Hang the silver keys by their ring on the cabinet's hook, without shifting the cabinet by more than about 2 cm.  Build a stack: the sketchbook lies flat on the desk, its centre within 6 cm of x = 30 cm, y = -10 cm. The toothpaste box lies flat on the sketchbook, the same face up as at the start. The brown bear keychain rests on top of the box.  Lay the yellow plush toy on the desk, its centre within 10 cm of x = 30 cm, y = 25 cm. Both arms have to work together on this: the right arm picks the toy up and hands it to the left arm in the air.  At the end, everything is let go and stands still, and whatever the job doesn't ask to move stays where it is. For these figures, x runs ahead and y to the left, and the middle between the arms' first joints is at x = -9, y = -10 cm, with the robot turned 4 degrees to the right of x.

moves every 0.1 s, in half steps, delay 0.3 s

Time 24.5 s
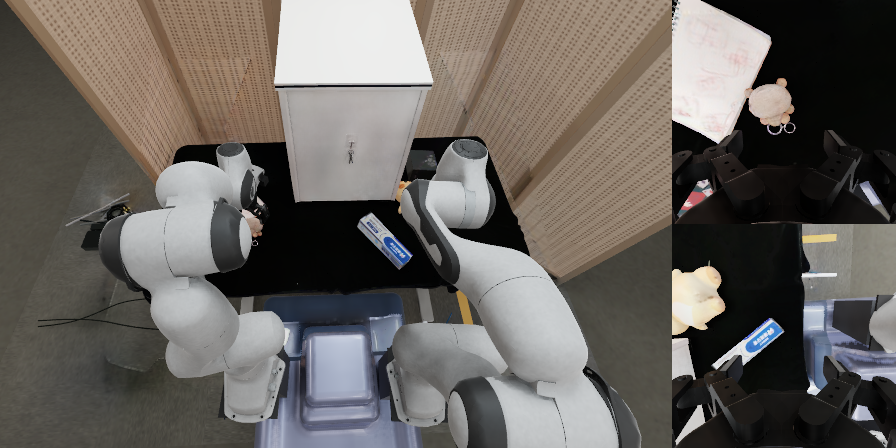C559 R569706373501600500497500400085e565620255 L430749409498600497593501463085e439616316

L488514531504486496500
L488514531504488496500
L486516531504486496500
L486516531504486496500
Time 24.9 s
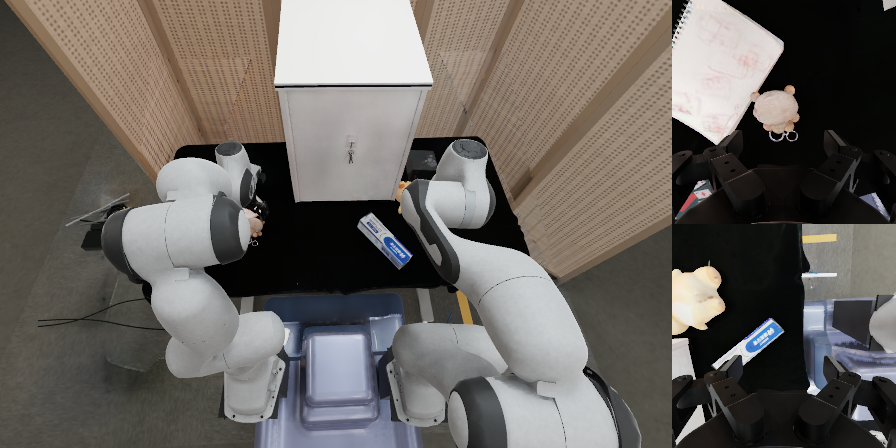C559 R569706373501600500497500400085e565620255 L429751412498600497596501472085e438617320

L488514529504488496500
L490510525504492496500
L493508524504496496500
L493506522504496496500
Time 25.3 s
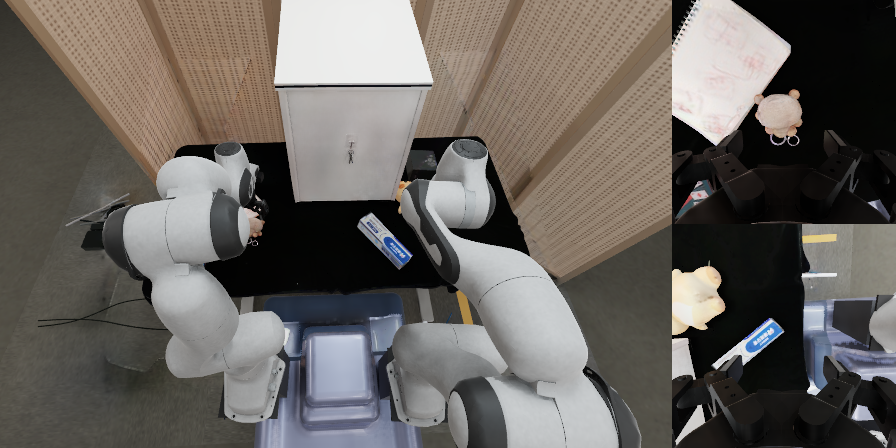C559 R569706373501600500497500400085e565620255 L428752413498600498597501477085e438618321

L493506520
L493506520
L495506516
L495504512
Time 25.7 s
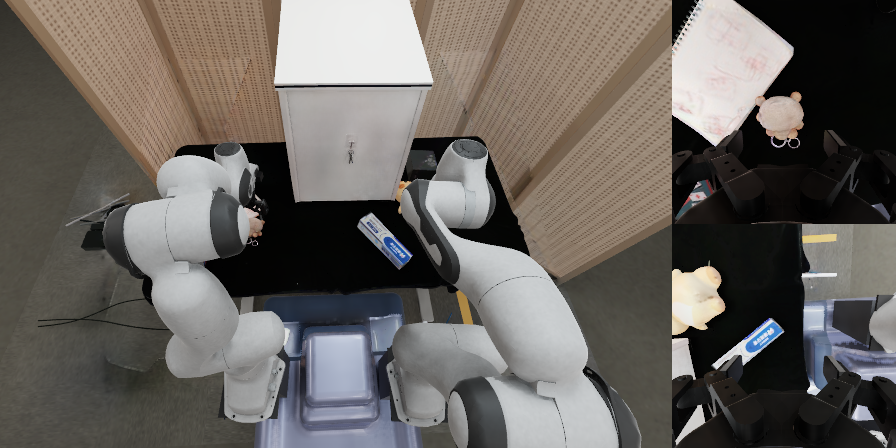C559 R569706373501600500497500400085e565620255 L428753414499600498598501478085e437618322

L500502506
hold
hold
hold
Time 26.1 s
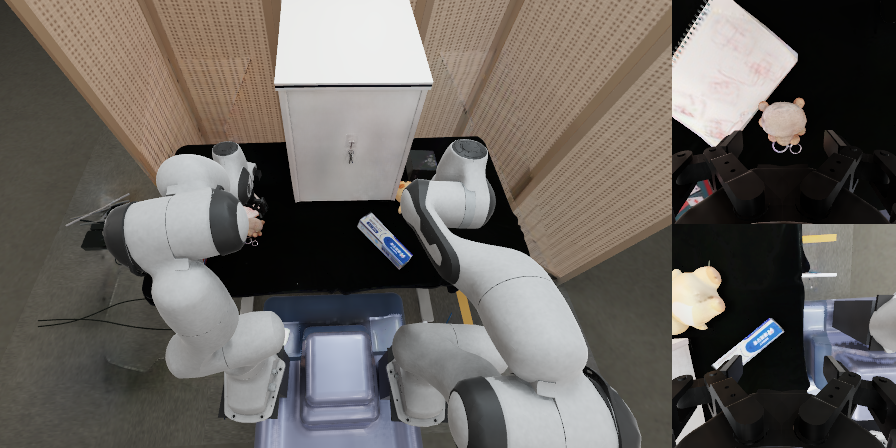C559 R569706373501600500497500400085e565620255 L427754416500600500598500481085e437619324

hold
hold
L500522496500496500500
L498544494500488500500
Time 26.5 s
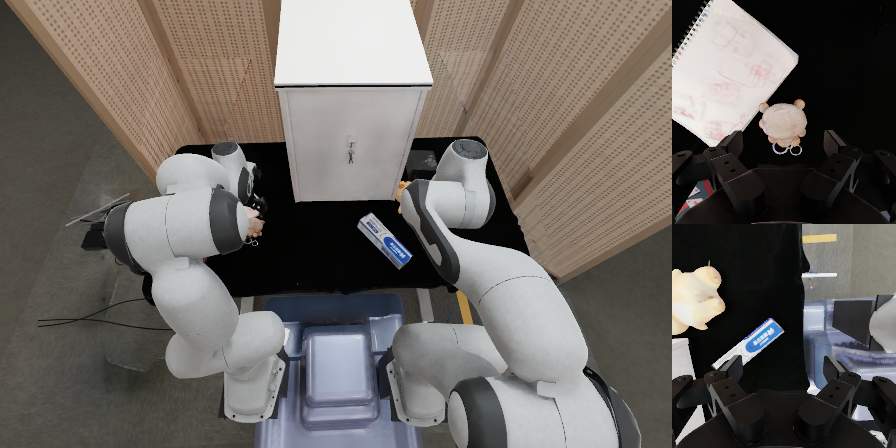C559 R569706373501600500497500400085e565620255 L427754416500600500598500481085e437619324

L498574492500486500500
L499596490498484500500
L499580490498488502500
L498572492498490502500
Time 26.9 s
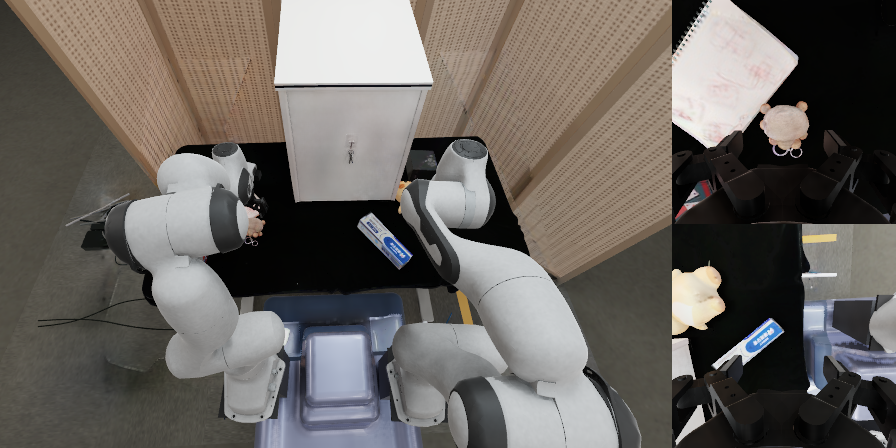C559 R569706373501600500497500400085e565620255 L427756417501600500598500481085e436620326

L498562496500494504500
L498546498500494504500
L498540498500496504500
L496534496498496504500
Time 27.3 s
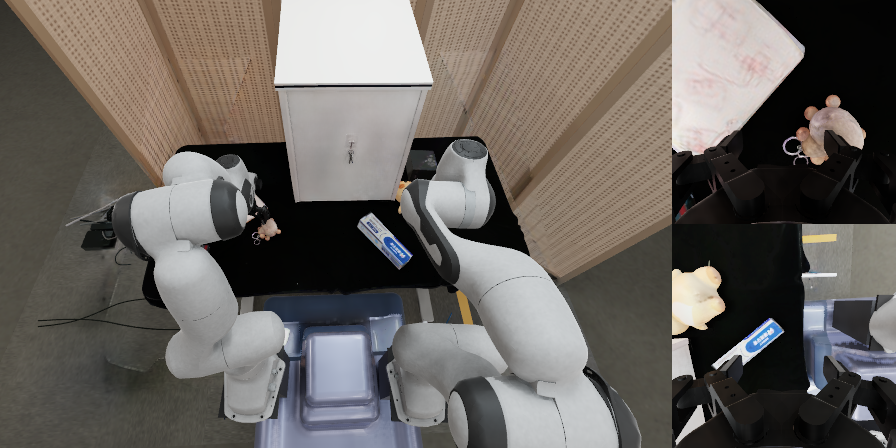C559 R569706373501600500497500400085e565620255 L427767416502600500599498485085e434623333

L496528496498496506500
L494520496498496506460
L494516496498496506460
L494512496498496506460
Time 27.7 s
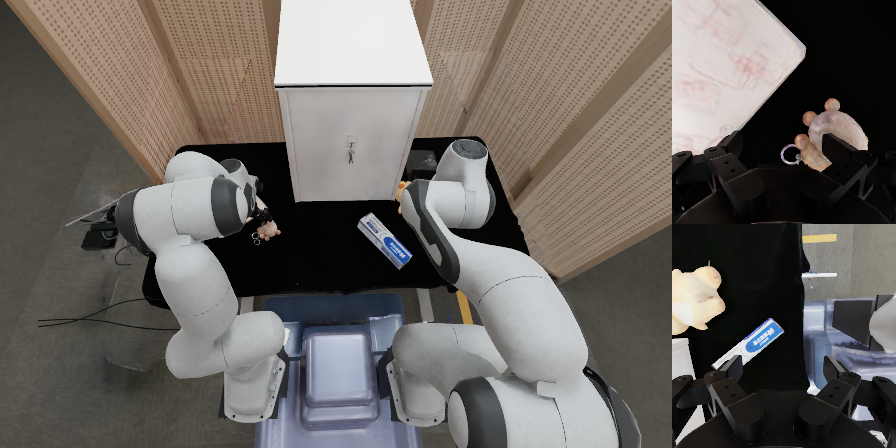C559 R569706373501600500497500400085e565620255 L427771416502600501599498486085e433625336

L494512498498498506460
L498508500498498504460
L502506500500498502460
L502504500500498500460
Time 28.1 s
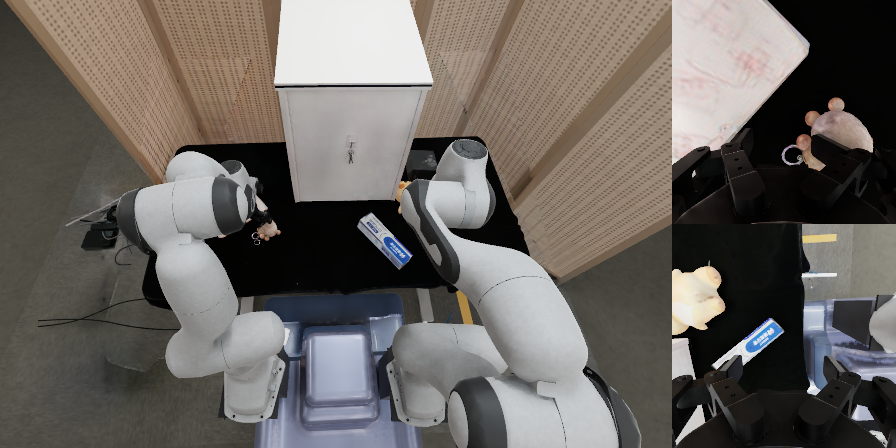C559 R569706373501600500497500400085e565620255 L427773416502600500599498486064e433626337

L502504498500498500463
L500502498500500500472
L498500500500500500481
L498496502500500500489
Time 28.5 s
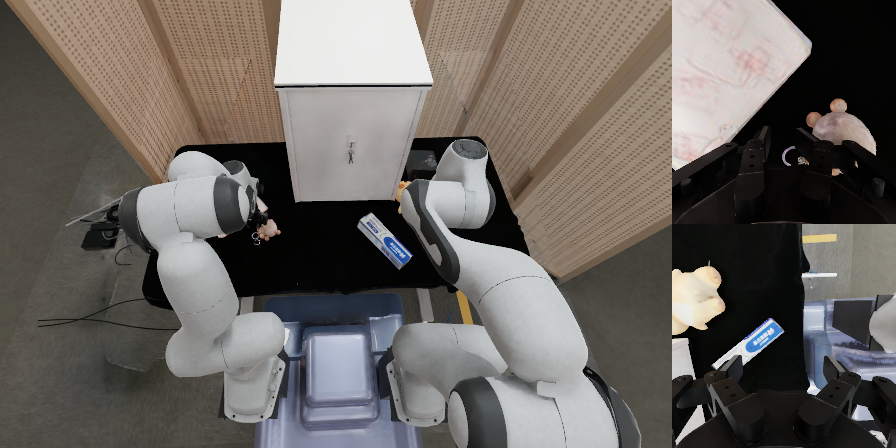C559 R569706373501600500497500400085e565620255 L426774416500600500599500487024e434626338

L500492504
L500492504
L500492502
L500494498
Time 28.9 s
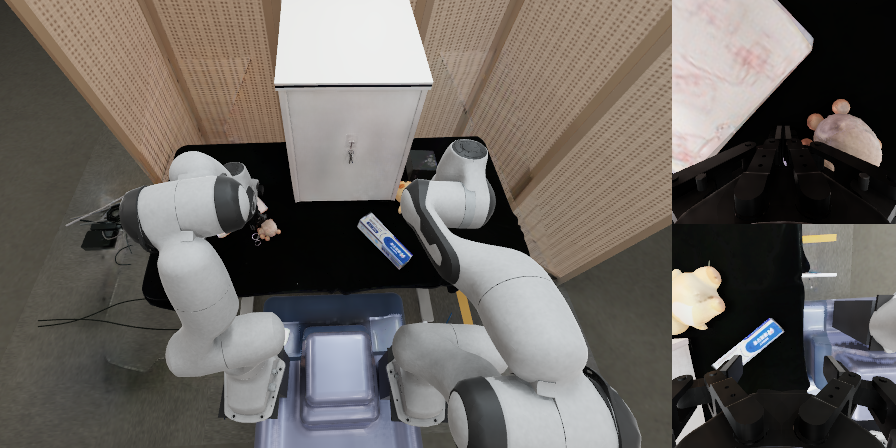C559 R569706373501600500497500400085e565620255 L426775415500600499599500488001e434627338

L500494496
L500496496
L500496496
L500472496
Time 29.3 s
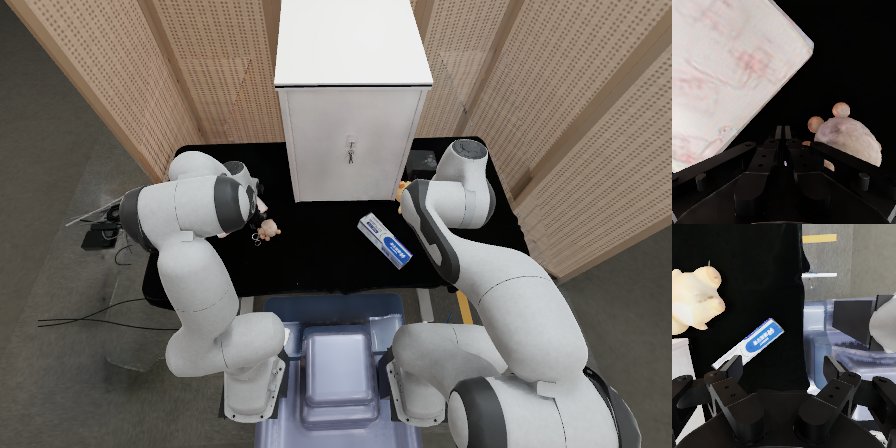C559 R569706373501600500497500400085e565620255 L426774416500600500599500488001e434627338

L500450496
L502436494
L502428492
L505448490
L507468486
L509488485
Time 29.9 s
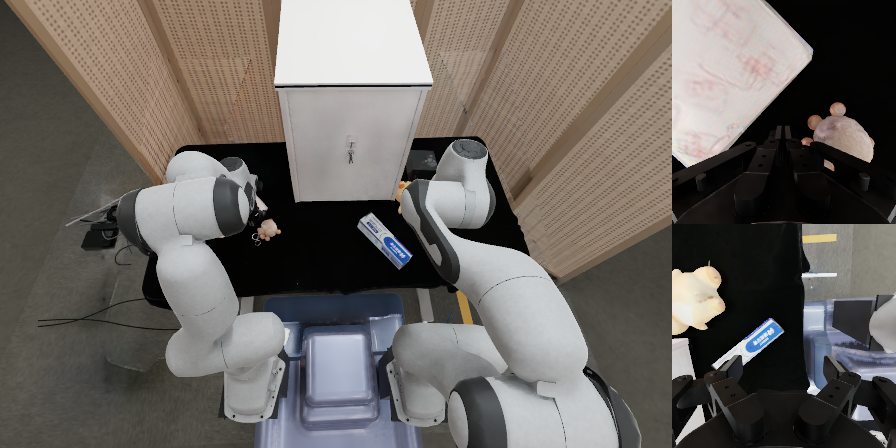C559 R569706373501600500497500400085e565620255 L426769417499600500599501488001e434625335

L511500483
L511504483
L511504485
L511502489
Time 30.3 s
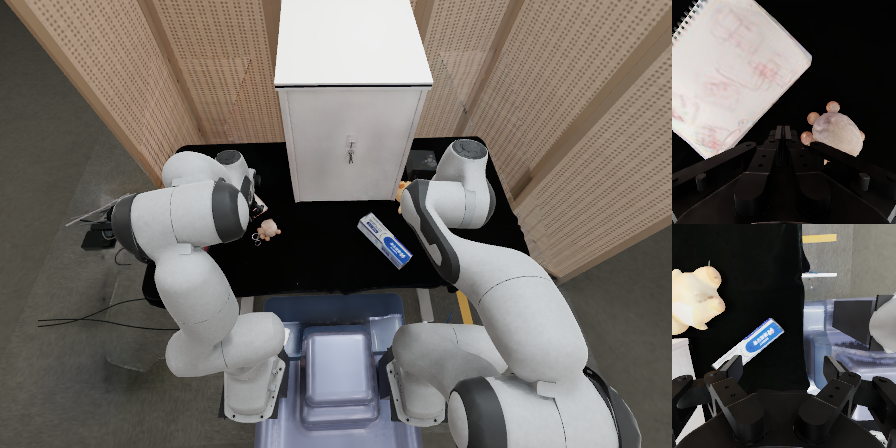C559 R569706373501600500497500400085e565620255 L425763417498600501599502488001e435622331

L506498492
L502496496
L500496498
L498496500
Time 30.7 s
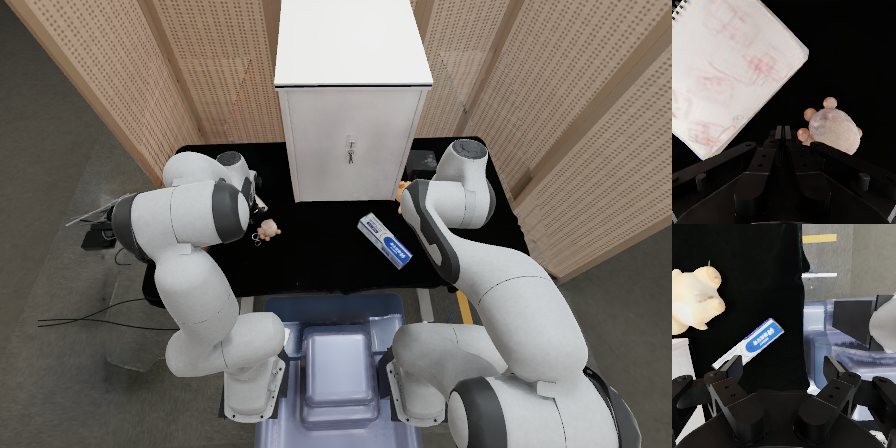C559 R569706373501600500497500400085e565620255 L426764416500600499599500488001e435622331

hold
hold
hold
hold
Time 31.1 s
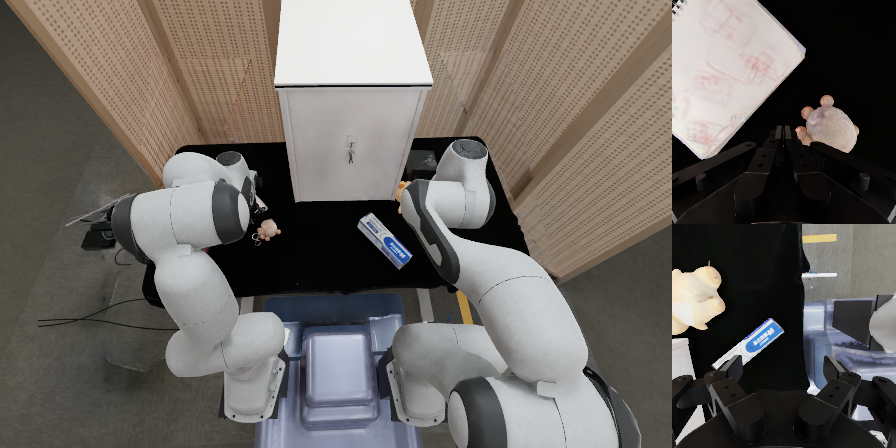C559 R569706373501600500497500400085e565620255 L427764415500600499599500488001e435622331

L502498500500508500540
L506494498500514500540
L512486497500526500540
L518478495500536500540
L522474495500544500540
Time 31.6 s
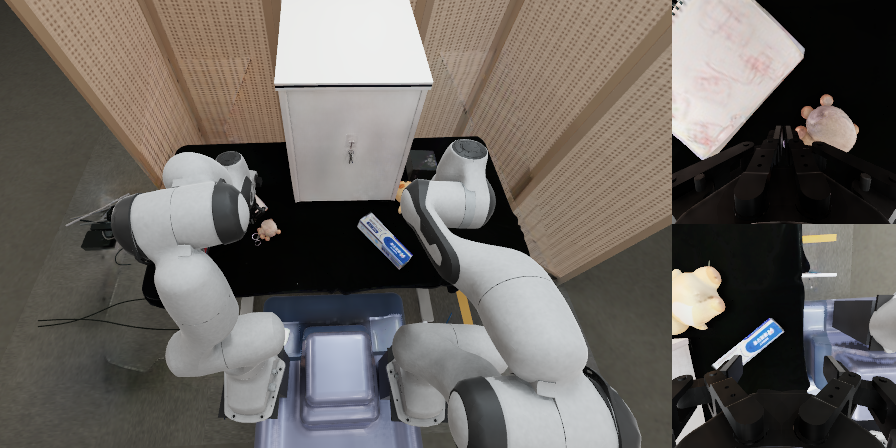C559 R569706373501600500497500400085e565620255 L427764415500600499599500486009e436622330

L524472493500548500540
L524476493502548500540
L527482492502550500539
L529488490500550500530
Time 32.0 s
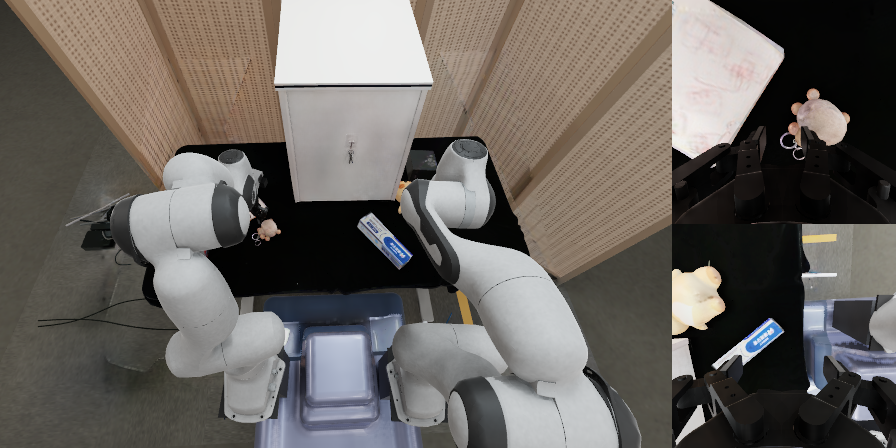C559 R569706373501600500497500400085e565620255 L430761415500600499595499468042e436621328

L531494490500550500522
L533500490500550500514
L533504492500550500506
L531518492502548502500
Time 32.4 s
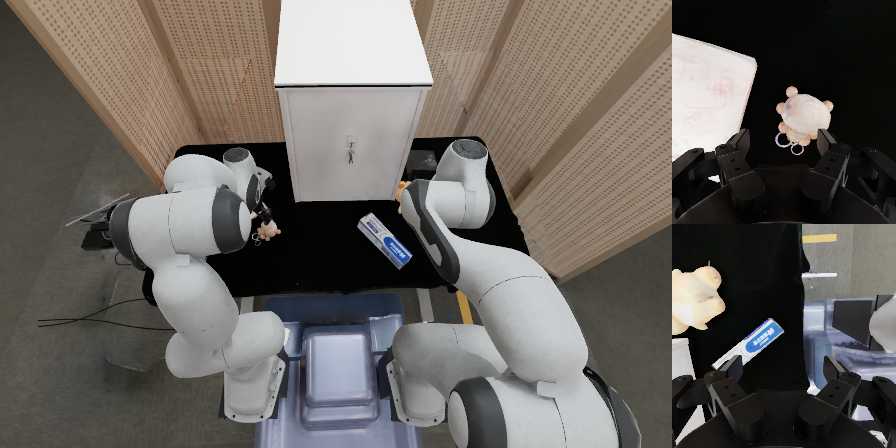C559 R569706373501600500497500400085e565620255 L434758414500600499583499444075e438619326

L530528494502546502500
L520544497502534502500
L512556505504522502500
L505560512506514502500
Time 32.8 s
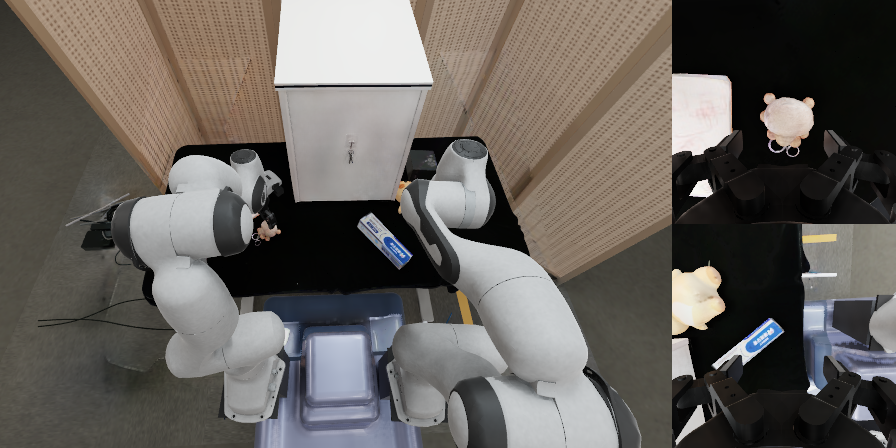C559 R569706373501600500497500400085e565620255 L440759412501600498567498425085e438619325

L501554516506508502500
L501548516504506500500
L499542518504504502500
L497538520506504502500
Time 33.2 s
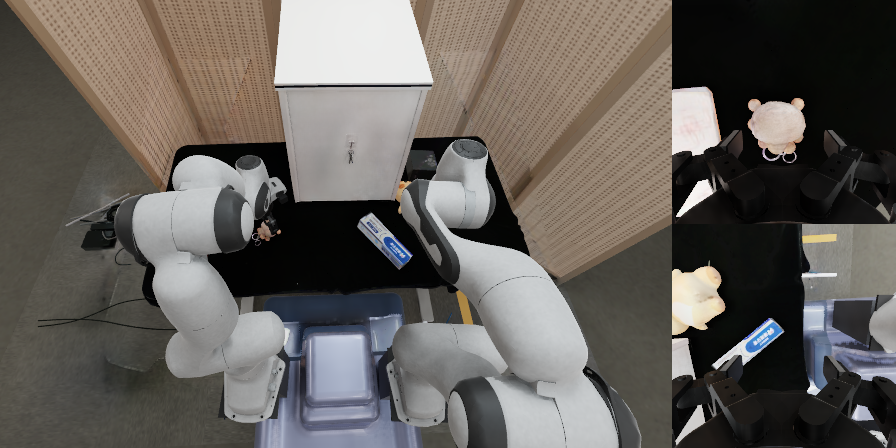C559 R569706373501600500497500400085e565620255 L442764410501600498558498419085e438620328

L495536522506502502500
L495534522506502502500
L495534522506502502500
L497534522506502502500
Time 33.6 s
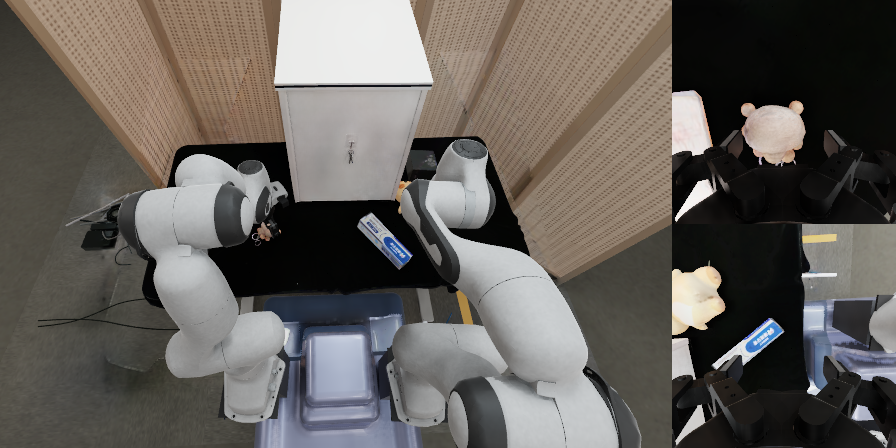C559 R569706373501600500497500400085e565620255 L443768409501600497557497418085e437622331

L497528522506500502500
L497524522
L497520522
L499516522
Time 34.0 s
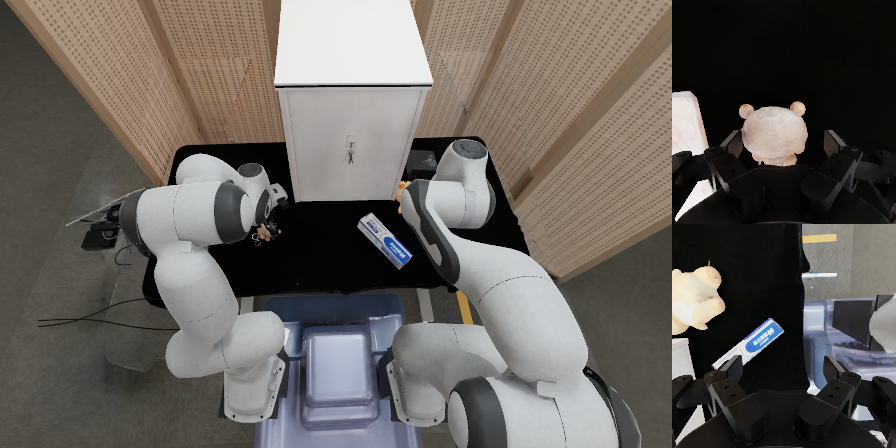C559 R569706373501600500497500400085e565620255 L442771409501600497556497417085e437623333

L499516522504500504500
L499516522504500504500
L501514520
L501512516
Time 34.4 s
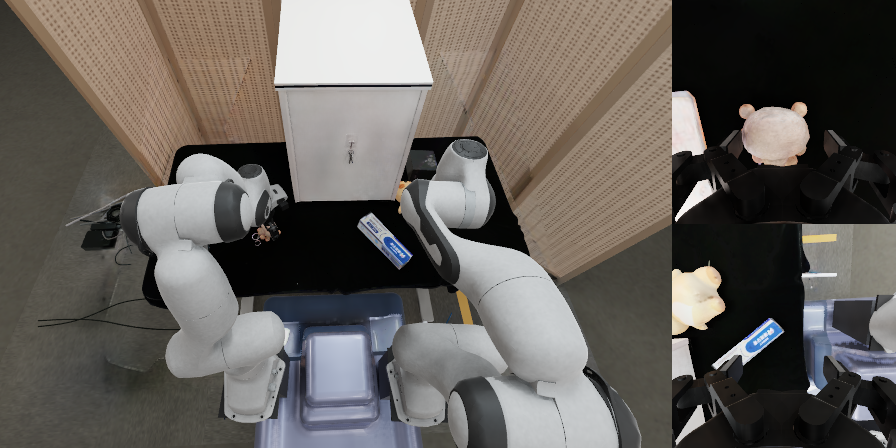C559 R569706373501600500497500400085e565620255 L442772410501600498556497417085e437624334

L501506510
L500502504
hold
L498496498
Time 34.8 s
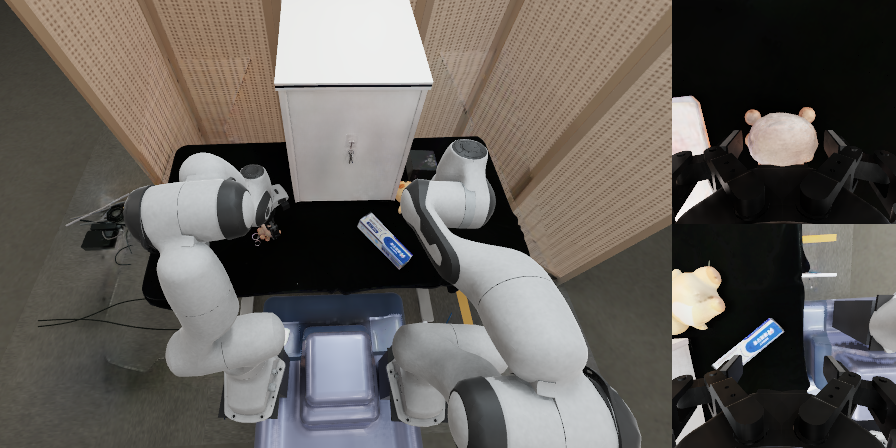C559 R569706373501600500497500400085e565620255 L442774412500600499556499417085e437625336

L498496498
L500496498
L500496498
L500496498
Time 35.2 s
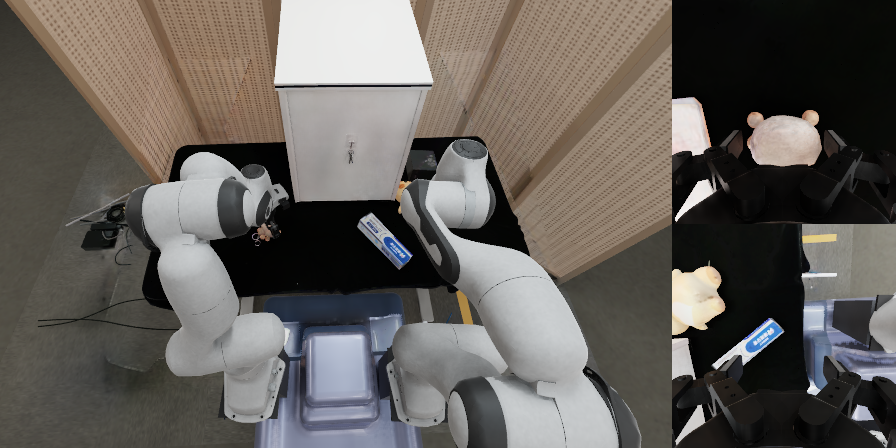C559 R569706373501600500497500400085e565620255 L442774413500600499557500418085e437626337

L500496498
L500496498
L500496498
L500496498
L500496498
L500496496
L500498496
L500498496
L500500494
L500500494
L500500494
L500500494
L500500496
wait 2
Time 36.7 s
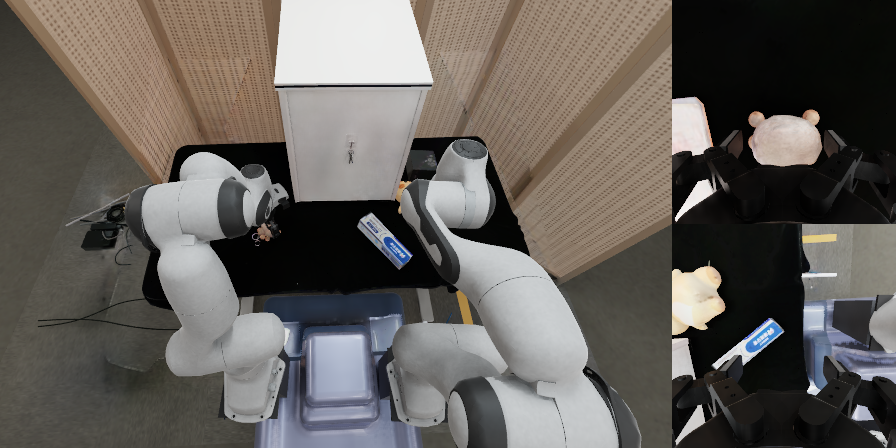C559 R569706373501600500497500400085e565620255 L442774413500600500557500418085e437625336

hold
hold
L500500500500502500460
L500500500500502500460
L500500500500502500460
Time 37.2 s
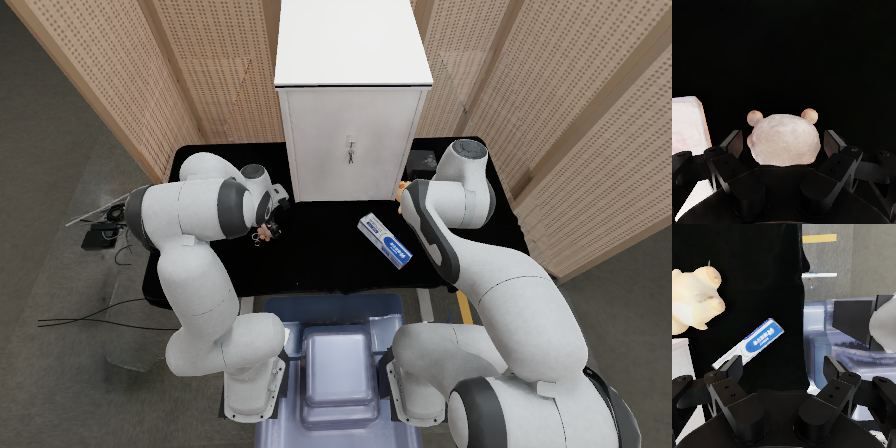C559 R569706373501600500497500400085e565620255 L442774412500600499557500418085e437625336

L500500500500502500460
L500502498500502500460
L500504498500500500460
L500504498500500498460
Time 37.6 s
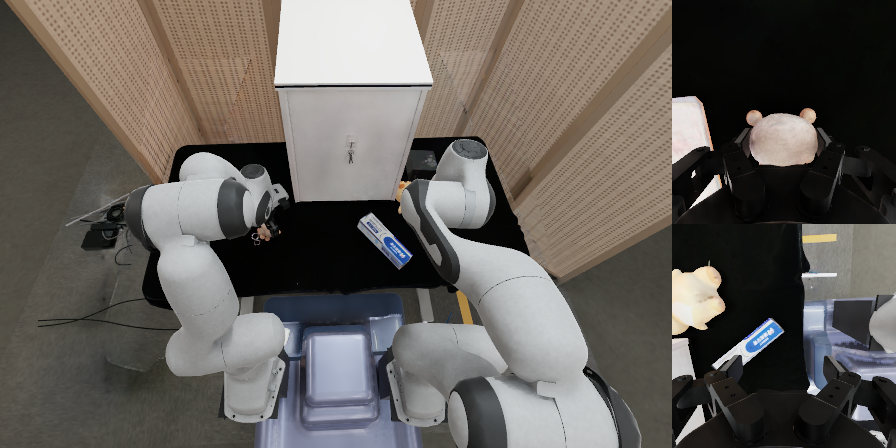C559 R569706373501600500497500400085e565620255 L442774412500600499557500418064e437625336

L500504498500500498460
hold
hold
hold
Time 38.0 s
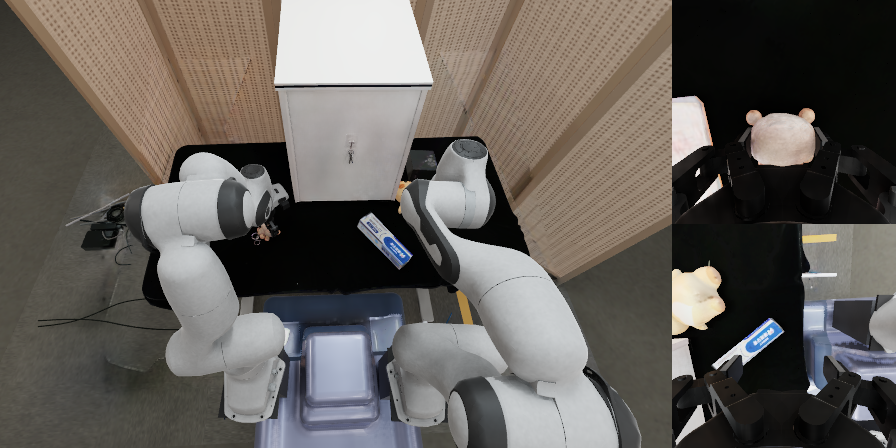C559 R569706373501600500497500400085e565620255 L442773412499600500556500417058e437625336

hold
L500480500
L500456500
L500440500
L500426500
L498438500
L498456498
L498474498
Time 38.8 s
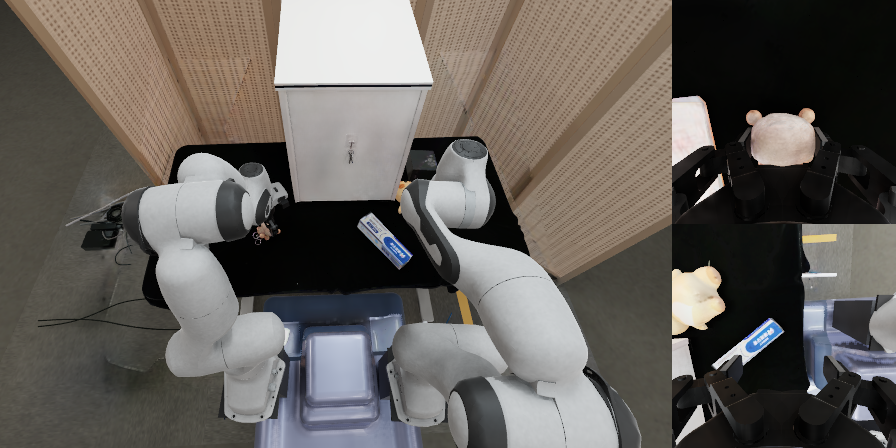C559 R569706373501600500497500400085e565620255 L442770412501600500556500417058e437624334

L500486496
L500490498
L500490500
L500490502
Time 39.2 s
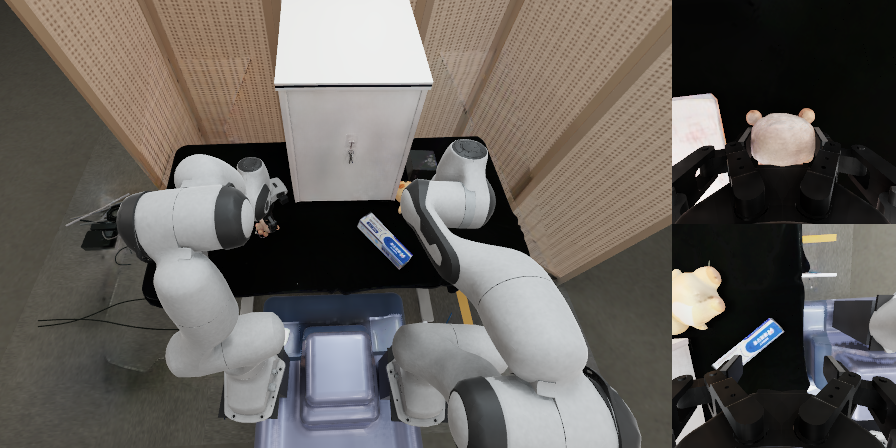C559 R569706373501600500497500400085e565620255 L442765412500600500556500417058e438621329

L500492504
L500496504
hold
hold
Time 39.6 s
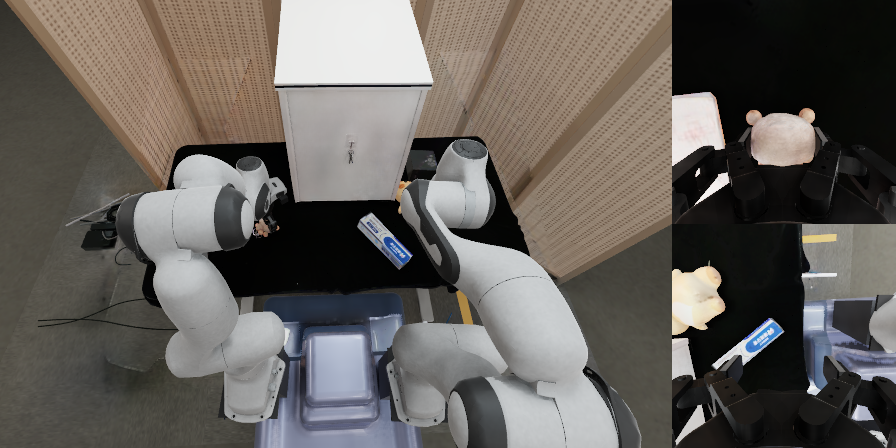C559 R569706373501600500497500400085e565620255 L442764412500600500556500417058e438621328

hold
hold
hold
hold
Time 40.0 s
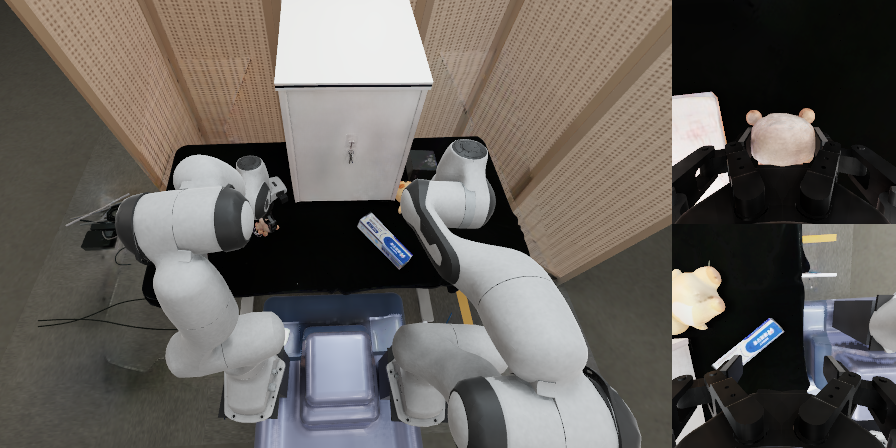C559 R569706373501600500497500400085e565620255 L442764412500600500556500417058e438621328

hold
hold
hold
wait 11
L487500483
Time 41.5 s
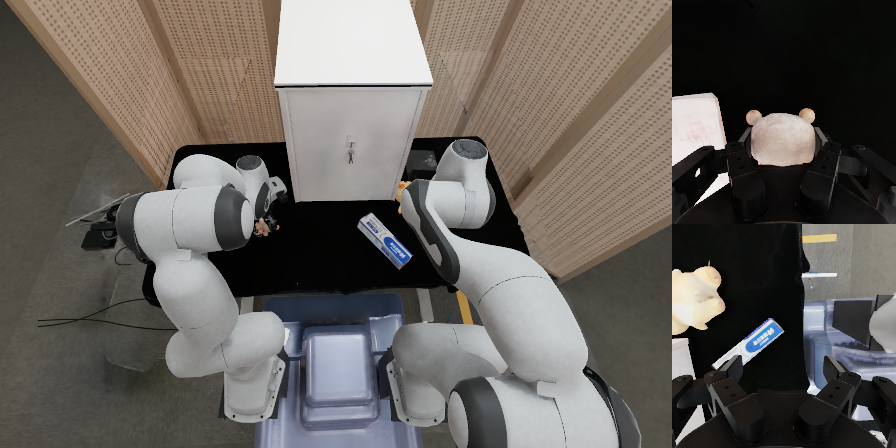C559 R569706373501600500497500400085e565620255 L442764412500600500556499417058e438621328

L474502466
L457506441
L445506423
L443502416
L439498414506500502490
L439496412508500502490
L441496410508500502490
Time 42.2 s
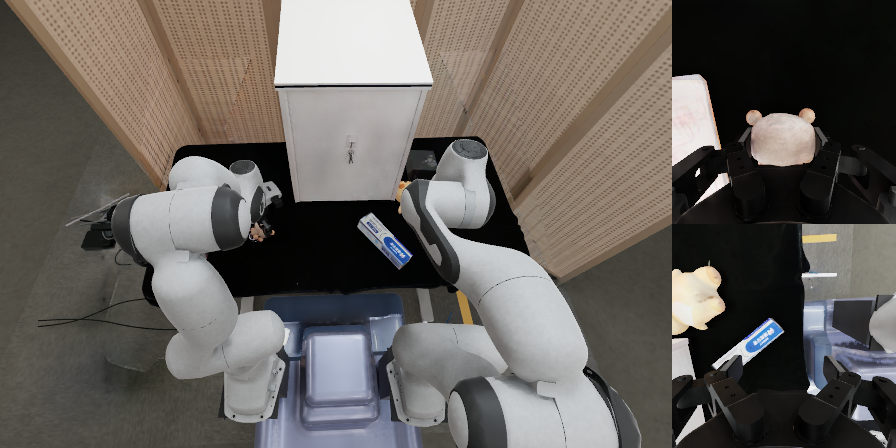C559 R569706373501600500497500400085e565620255 L437766406501600497556497417058e437620327

L439496408508500502490
L439496408508500502490
L439496410508500502490
L439496410510500503490
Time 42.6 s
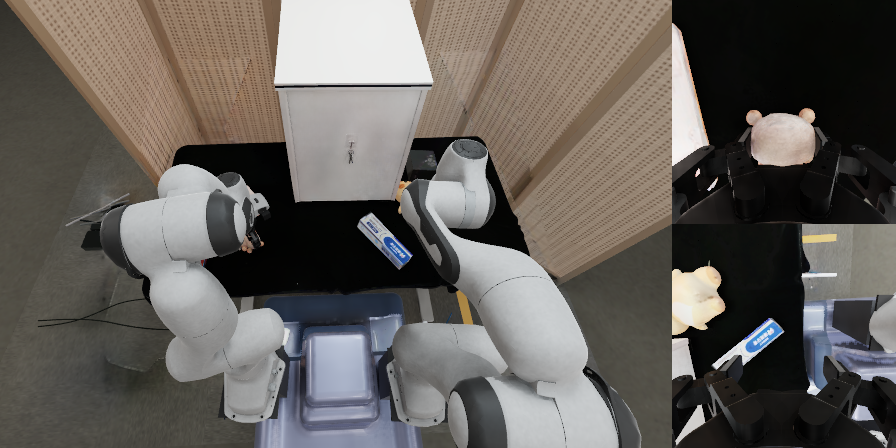C559 R569706373501600500497500400085e565620255 L429768397501600496556496417058e436618323

L441496412510500503490
L443496414508500504490
L453502421508498504490
L462508430508500504490
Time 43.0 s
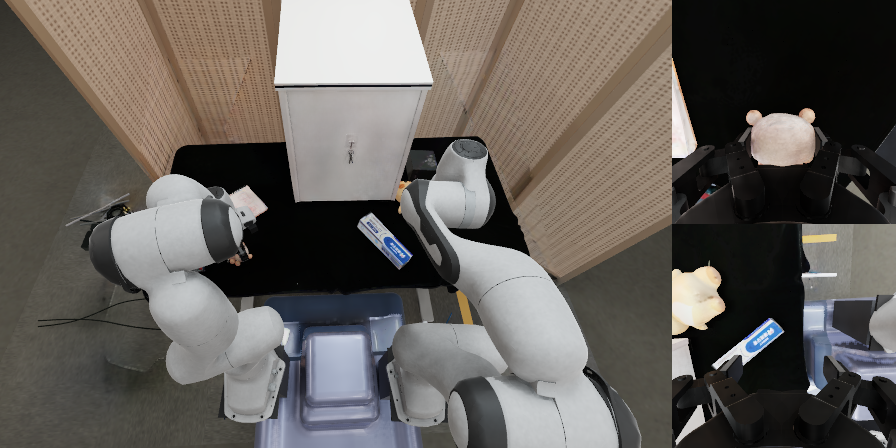C559 R569706373501600500497500400085e565620255 L419769383502600496556496418058e435616317

L489512457508500504490
L511514483508500504490
L520512501508500504490
L525512510506500502490
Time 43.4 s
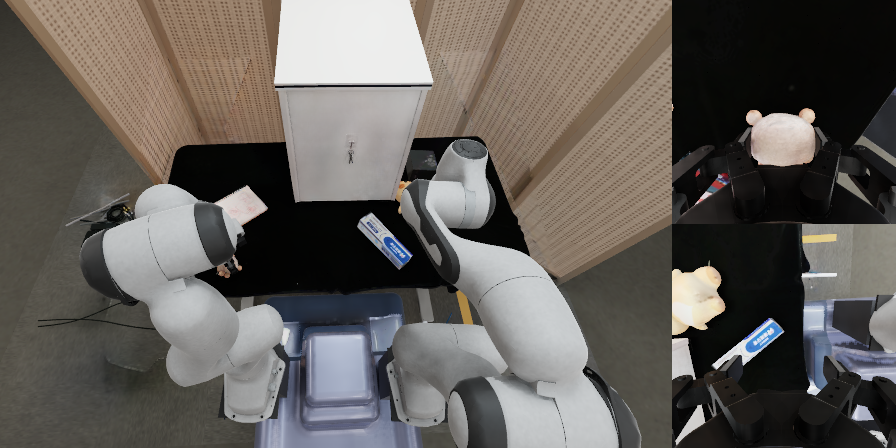C559 R569706373501600500497500400085e565620255 L412771373502600497557496418058e434615313

L521510509
L518508507
L514504507506498502527
L512504507506496502527
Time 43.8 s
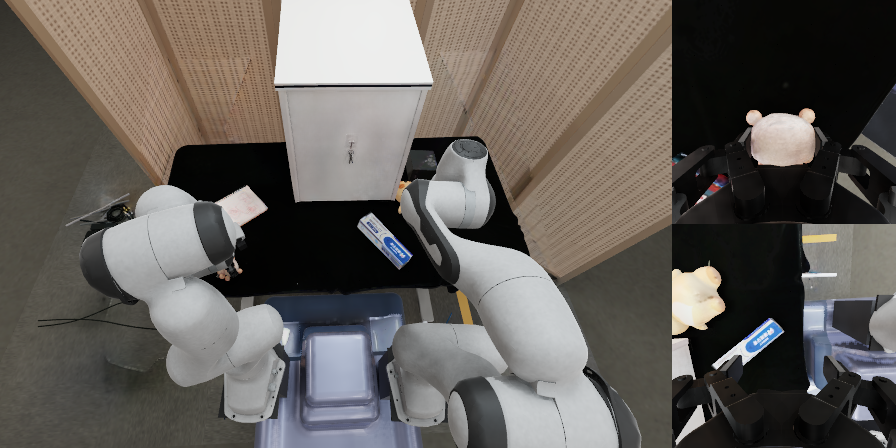C559 R569706373501600500497500400085e565620255 L412772372501600498556497417058e434616314

L512504505506496502527
L510504501504496502520
L508502496502498502512
L504500496
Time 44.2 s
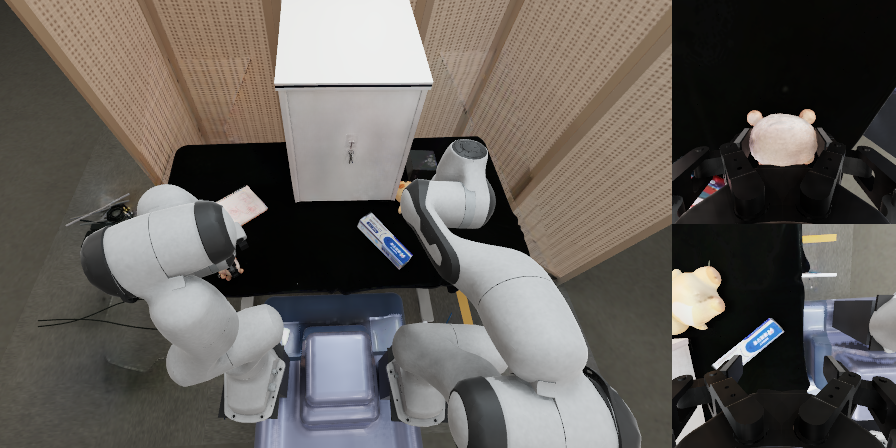C559 R569706373501600500497500400085e565620255 L413772373501600499556498417069e434616314

L498498496
L496498498
L494498498
L494498498
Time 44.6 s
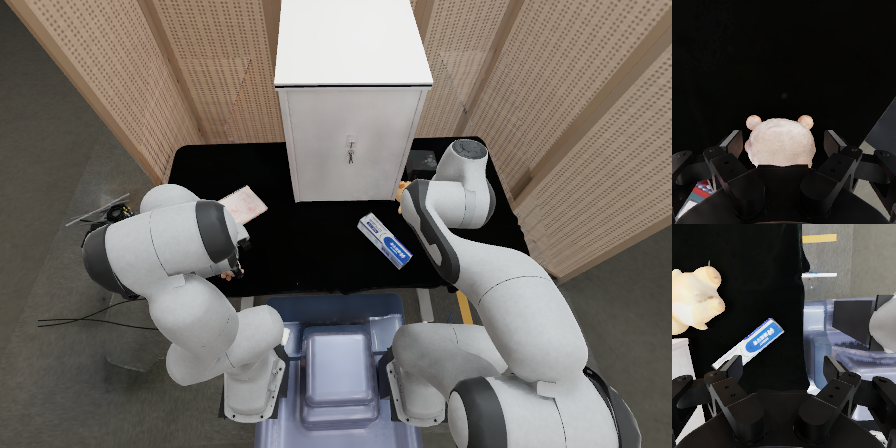C559 R569706373501600500497500400085e565620255 L415773373501600500557500418085e434616315

L494498498
L496496498
hold
L500474500
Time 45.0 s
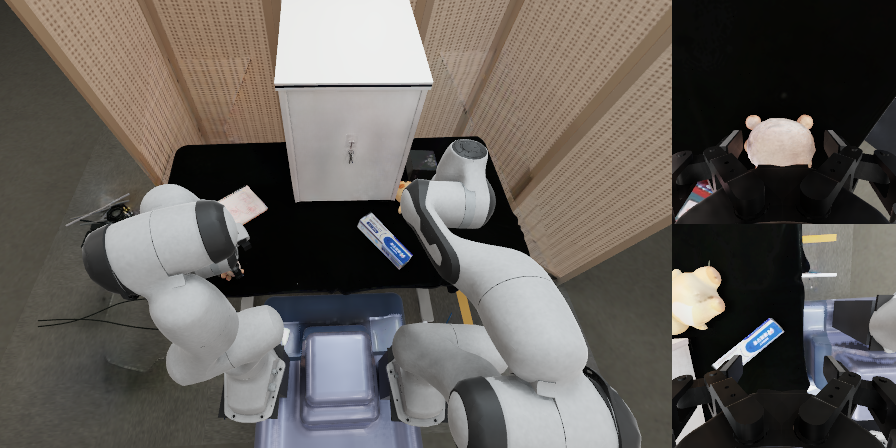C559 R569706373501600500497500400085e565620255 L415773373500600500557500418085e434616315

L500452500
L500412504500502500500
L500378506498506500500
L494382532500518504500
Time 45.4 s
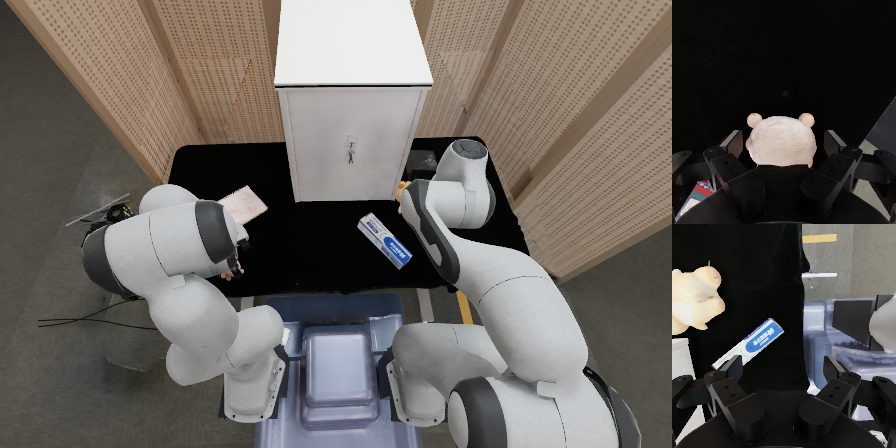C559 R569706373501600500497500400085e565620255 L414772373500600500557500418085e435616313

L487398555502530506500
L487432557500532506500
L484466567496538506500
L481488577494544506500
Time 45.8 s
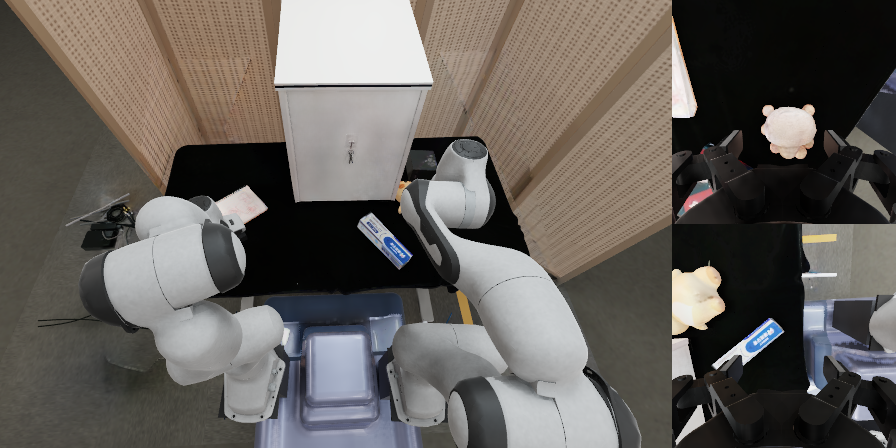C559 R569706373501600500497500400085e565620255 L413761375498600501556501417085e440613302

L486500567492538504500
L483508577492540506500
L479510585492542508500
L483510575492538506500
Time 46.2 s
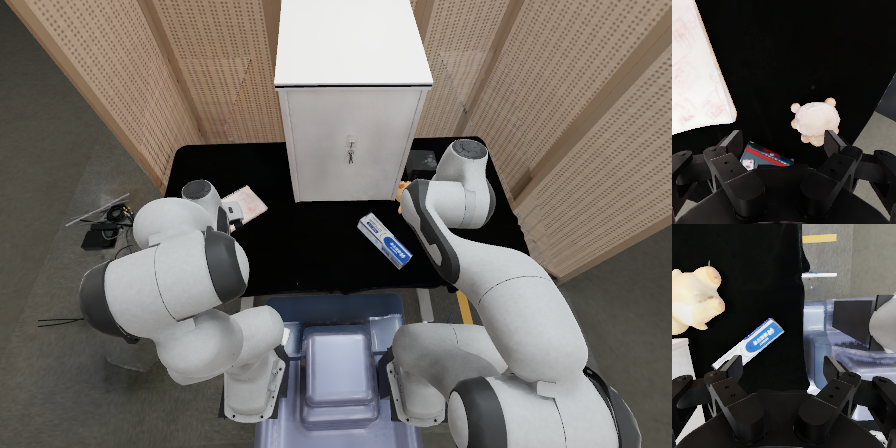C559 R569706373501600500497500400085e565620255 L409751385492600505539508408085e441613299

L481510585494540506500
L479510591494544508500
L481510579494538506500
L481510587494538506500
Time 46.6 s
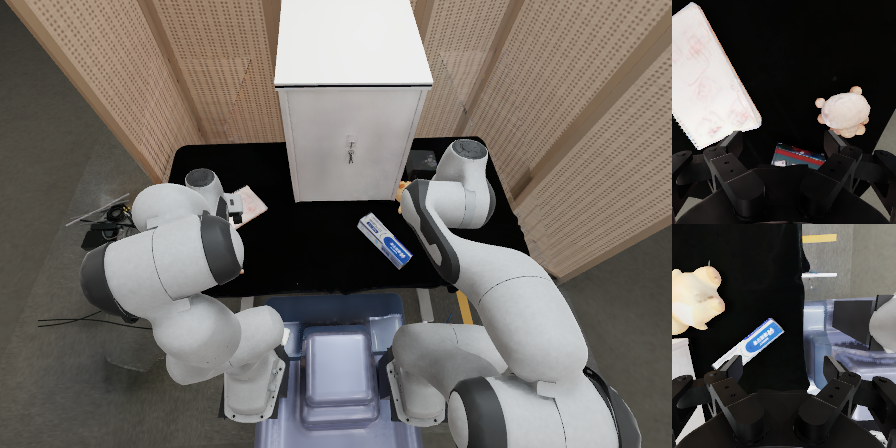C559 R569706373501600500497500400085e565620255 L407751394489599506525508403085e438614306

L478512593496542508500
L481510581496536506500
L479510587496540508500
L476510595496544508500
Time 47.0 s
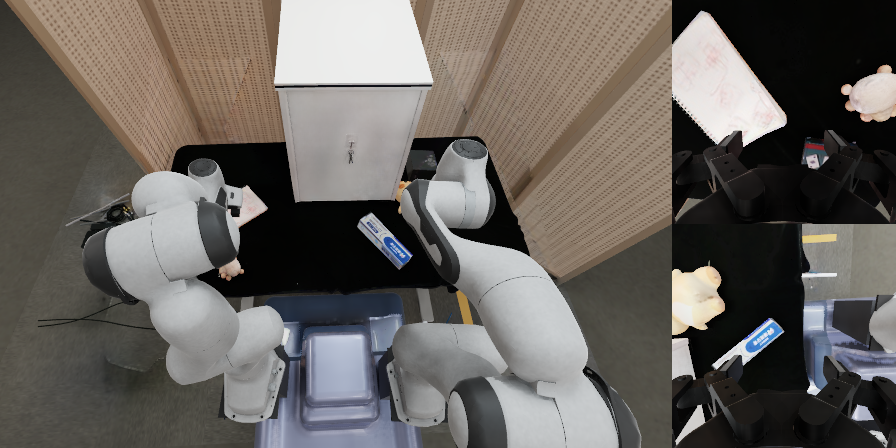C559 R569706373501600500497500400085e565620255 L403751405485599508505509400085e435616314

L481510583496538506500
L479512591496540508500
L476512597498542508500
L479512583498536508500
